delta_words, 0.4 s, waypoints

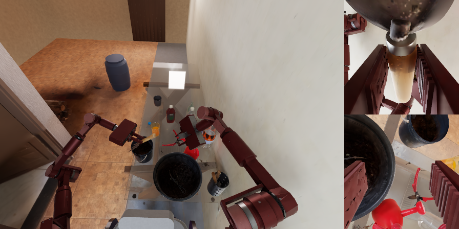R 65 745 500, -49 86 15, -34 -34 87, 45. L -154 773 514, 92 21 -34, 31 15 94, 19. Camera 1160, 2 73 68, 100 -3 0

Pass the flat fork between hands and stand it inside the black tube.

R left 103 up 80 away 4 tipaway 7 ccw 15 tipleft 13 open 1 L right 0 close 12
